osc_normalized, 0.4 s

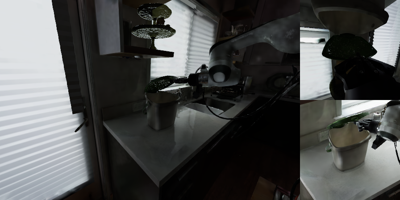R 644 -11 339, 93 32 -16, -33 95 0, 0. Camera 137 550 434, 76 -58 -29, -60 -80 3

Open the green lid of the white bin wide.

[0.317, 0.019, 0.152, 0.002, -0.036, 0.002, 1.00]
